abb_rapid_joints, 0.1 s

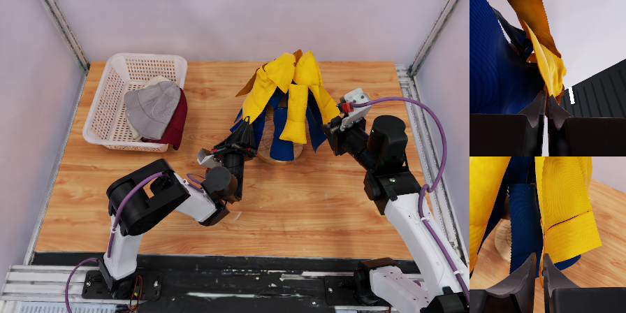R joints 10 58 43 0 -19 -11, 339 -199 240, 85 47 -24, 51 -86 9, 9. L joints -54 115 44 88 -49 -118, 363 -3 219, 98 -5 18, -10 67 74, 2. Camera -161 -6 962, 50 3 -87, 3 -100 -2
T_ROB_R: MoveAbsJ [9.9,57.5,42.8,0.3,-18.5,-10.8], vmax, fine, tool0;
T_ROB_R: g_MoveTo 8.6;
T_ROB_L: MoveAbsJ [-54.0,115.4,44.3,88.1,-49.2,-118.2], vmax, fine, tool0;
T_ROB_L: g_MoveTo 2.0;

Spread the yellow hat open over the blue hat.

T_ROB_R: MoveAbsJ [11.0,56.6,40.9,1.8,-16.5,-10.2], vmax, fine, tool0;
T_ROB_R: g_MoveTo 0.0;
T_ROB_L: MoveAbsJ [-53.8,115.3,43.3,88.6,-48.4,-117.8], vmax, fine, tool0;
T_ROB_L: g_MoveTo 0.0;
